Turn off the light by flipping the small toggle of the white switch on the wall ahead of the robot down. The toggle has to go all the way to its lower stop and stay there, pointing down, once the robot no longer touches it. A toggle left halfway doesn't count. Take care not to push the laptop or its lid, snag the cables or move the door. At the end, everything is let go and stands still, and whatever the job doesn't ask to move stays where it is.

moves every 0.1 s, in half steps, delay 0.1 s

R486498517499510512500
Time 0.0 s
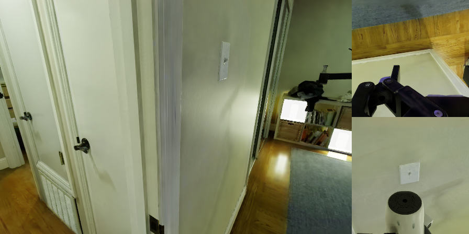C519 R596508338502600495432498427084e680422260

R469496535498522526500
R459496552495532537500
R455496560494536541500
R454496563494538543500
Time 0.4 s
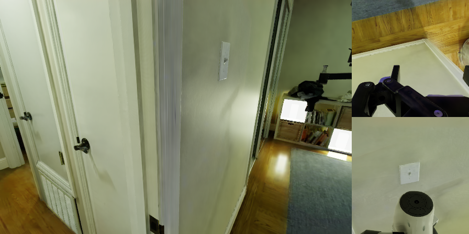C519 R591507343490599495427489433084e680422260

R452496563494540543500
R451496561494540543500
R451496561494540543500
R451496561494540541500
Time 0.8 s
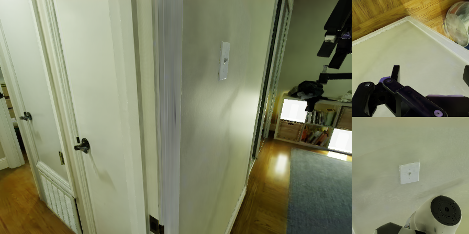C519 R584506352467594496420470448084e679421263

R451496561494538543500
R449494559496536543500
R449494559496536543500
R449496559496534543500
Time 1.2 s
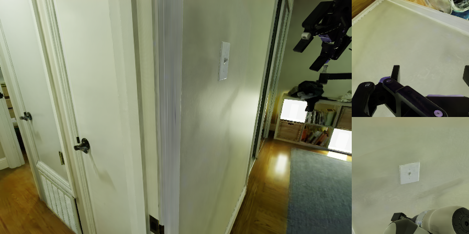C519 R576505363445583504420449467084e679420267

R451496561496534543500
R452496563496534543500
R454496565498534540500
R454496565498534540500
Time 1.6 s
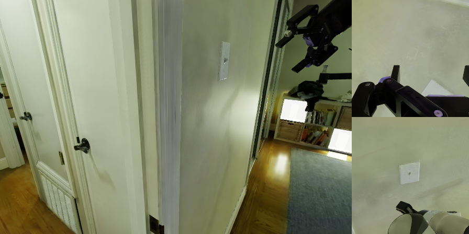C519 R569504370431571513428433481084e678419273

R452496567498532540500
R450492571500534540500
R449490579499534538500
R447490581499536538500
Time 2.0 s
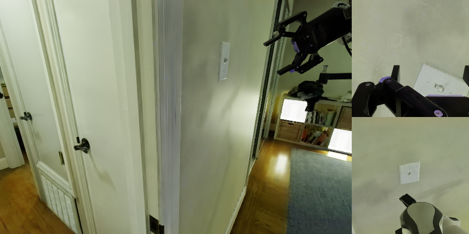C519 R562503379418552526446416497084e674419282

R448488585501536536500
R460492566502524524500
R461492562502522524500
R463490558502522524500
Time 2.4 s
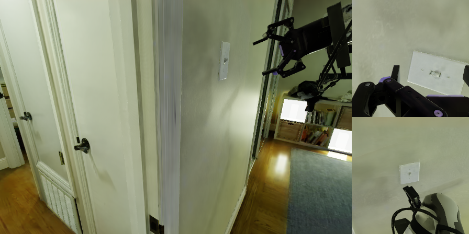C519 R557503386416540537459409505084e667418286

R467488557502522524500
R476490546504516518500
R482490544503514514500
R486490541503514514500
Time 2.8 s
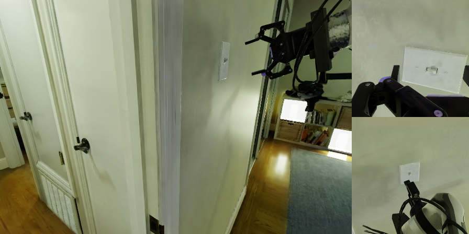C519 R552502391416532544469405510084e661418288

R486488539503514514500
R487490537503512514500
R487492537503512512500
R487492535503512512500
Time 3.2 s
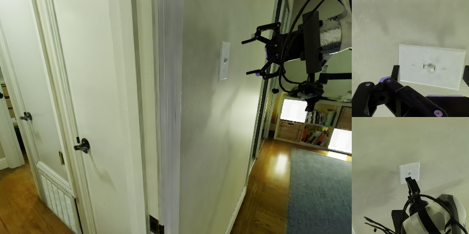C519 R550502394417526549477403512084e657419290

R489492535503512512500
R491492529503508508500
R496494524504506504500
R498492520504504502500
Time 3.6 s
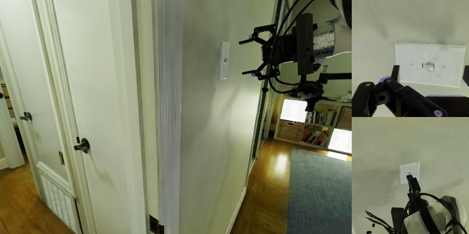C519 R549502396418523552481403513084e655419291

R500492518
R499492516
R499492516
R499494512
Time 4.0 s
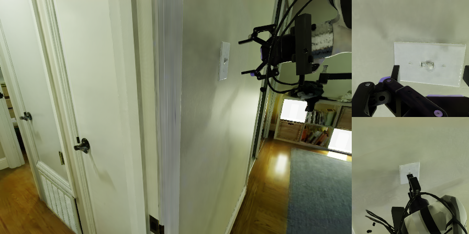C519 R549501397418522553482402512084e655419291

R499496508
R498498504
hold
hold
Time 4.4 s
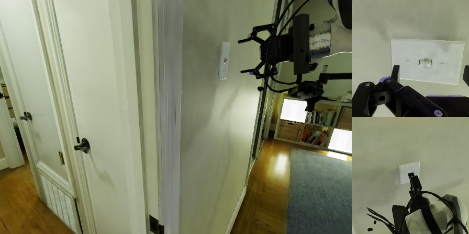C519 R549501399418521554482402511084e654419291

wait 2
R491512509
R482522518
R476528524
R474532526498502500500
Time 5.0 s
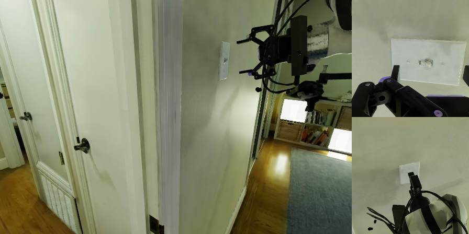C519 R547502400418520554483402511084e651420292

R476530524
R480524520
R484520518
R487514513
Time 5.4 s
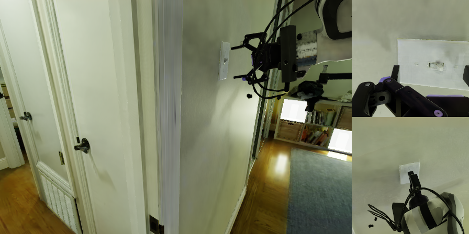C519 R544506403419521554482402511084e646421295

R487512513
R489512511
R489512511
R491508507
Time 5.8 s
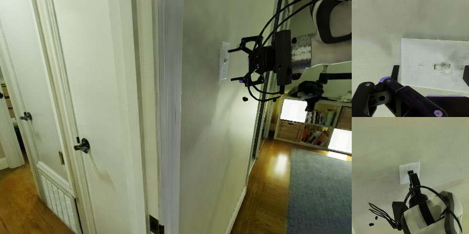C519 R543508405419521555482402510084e643422296

R494506505
R496502502
hold
hold
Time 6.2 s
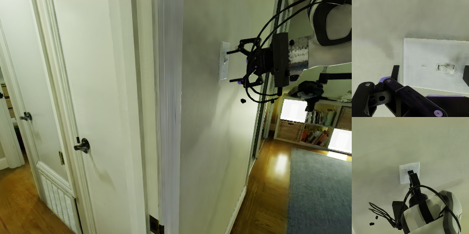C519 R543509405419521555481402510084e642422296

hold
hold
hold
hold
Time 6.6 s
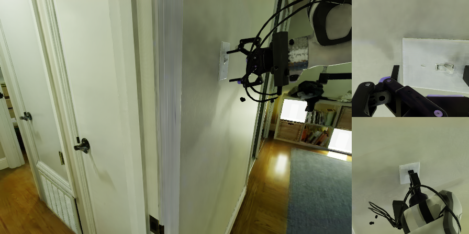C519 R542509406419521555483402512084e642422297

hold
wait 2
R498510498
R498518498
R498528500
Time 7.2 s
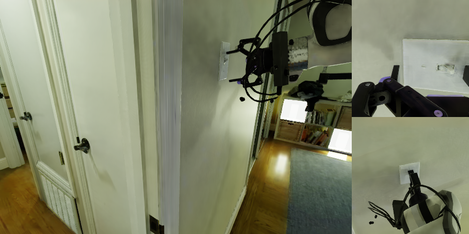C519 R542509405419521554483402512084e641422297

R498532500
R500536500
R500536500
R504536498
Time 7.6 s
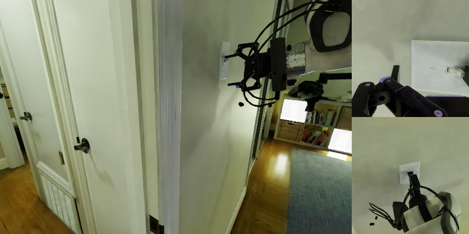C519 R541512406418520554483402511084e639423298

R508538495
R515532489
R524530482
R538520472
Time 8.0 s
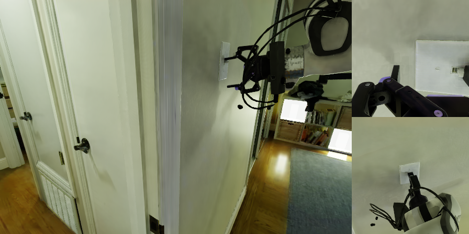C519 R542514406418520553484402512084e638424298

R545510468
R555506463
R556504459
R551494461
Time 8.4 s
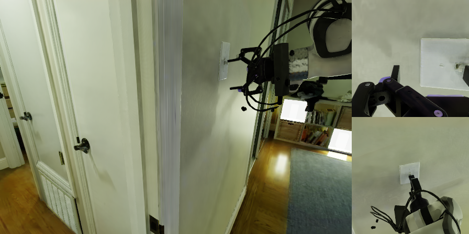C519 R545516404418521554484402513084e640423298

R541484464
R535480469506500497500
R533482471506500495500
R533484471504500496500
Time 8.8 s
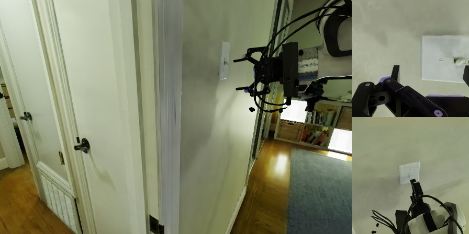C519 R548515402418521554484402513084e644422296

R534486473
R530488475
R524490478504500496500
R520494480506500495500
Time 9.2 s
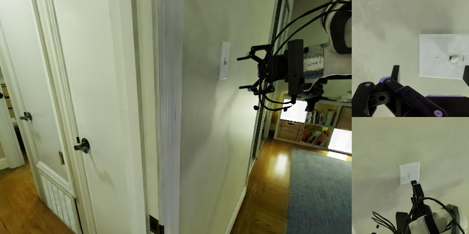C519 R550514401419520555485402514084e647421295

R518496482506498495500
R516496482504500496500
R517496484
R515494487
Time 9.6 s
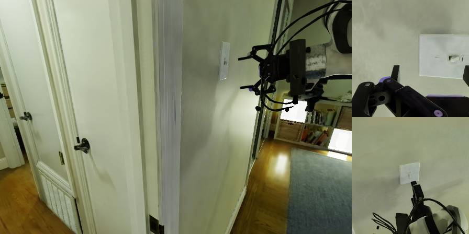C519 R551514400419521555484402513084e648421295

R511494489
R507496493
R504498498
hold
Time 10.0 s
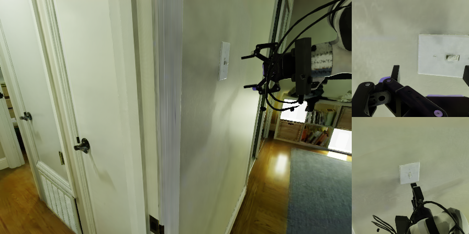C519 R553513398419521555483402512084e651420293

R496502502
R496504502
R494504503
R496504502
R496504502
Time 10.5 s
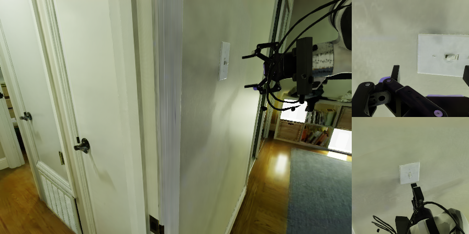C519 R553512398419521555483402512084e651420293

R496504504
R496504504
R498504504
R498502504
R498502504
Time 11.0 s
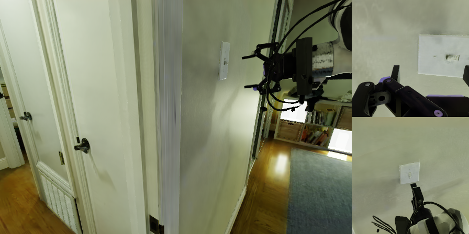C519 R553513398419521555483402512084e651420293

R496500504
R496498504
R496498504
hold
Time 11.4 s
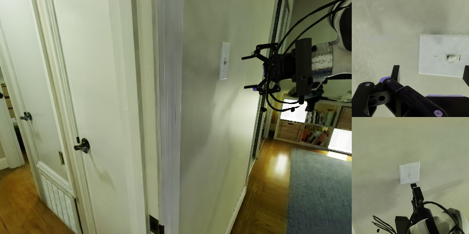C519 R553513398419521555482402512084e650420293

hold
hold
hold
hold
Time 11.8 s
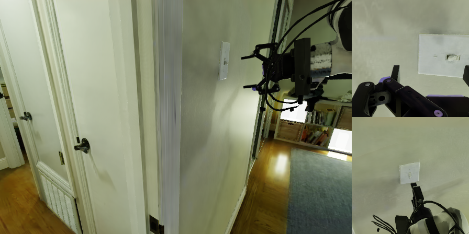C519 R553513398419521555483402512084e650420294

hold
hold
hold
hold
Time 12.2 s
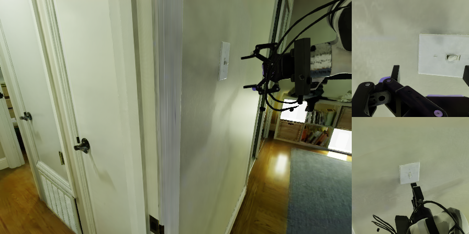C519 R553513398419521555483402512084e650420294

hold
hold
hold
hold
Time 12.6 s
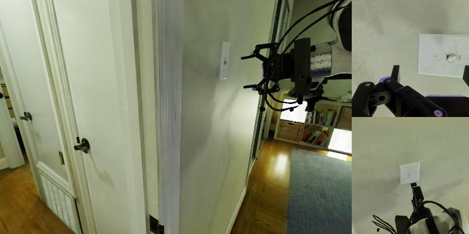C519 R553513398419521555483402512084e650420294

hold
hold
hold
hold
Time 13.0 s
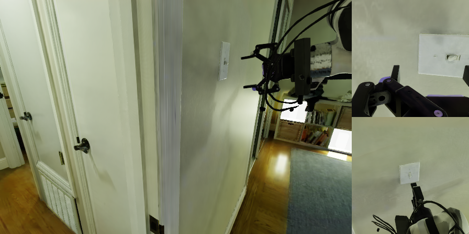C519 R553513398419521555483402512084e650420294

done
